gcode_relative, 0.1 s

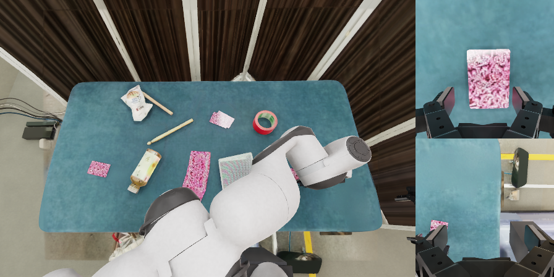R 236 -527 304, -2 -1 -100, -100 -1 2, 85. L 400 -392 49, 1 1 -100, -98 20 -1, 64. Camera 239 -22 846, 35 1 -94, 2 -100 0

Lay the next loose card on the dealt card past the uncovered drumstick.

T2 G91 G1 X6.1 Y8.2 Z10.0
